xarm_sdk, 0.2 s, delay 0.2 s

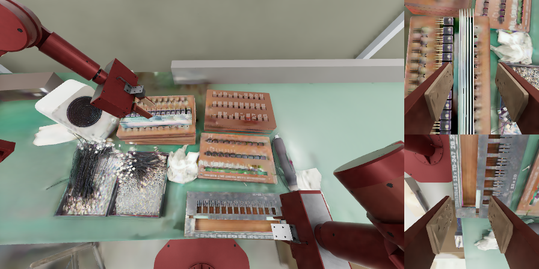R 359 -201 131, -1 0 -100, 100 0 -1, 35. L 692 176 190, 3 -50 -87, -100 -6 0, 42. Base. Head 0 61. Camera 398 2 547, 48 -1 -87, 0 -100 0
right.set_servo_cartesian([358.8, -201.2, 131.2, -179.7, 0.0, 89.9])
right.set_gripper_position(397)
left.set_servo_cartesian([691.5, 176.3, 190.1, -179.9, -30.0, -86.7])
left.set_gripper_position(483)
base.move(0.0, 0.0, 0.0)
head.move(0.0, 61.0)

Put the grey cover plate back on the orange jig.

right.set_servo_cartesian([371.5, -240.3, 156.5, -180.0, 0.1, 89.6])
right.set_gripper_position(393)
left.set_servo_cartesian([691.6, 175.9, 190.1, -179.8, -30.1, -86.8])
left.set_gripper_position(488)
base.move(0.1, 0.0, -0.2)
head.move(0.0, 60.9)
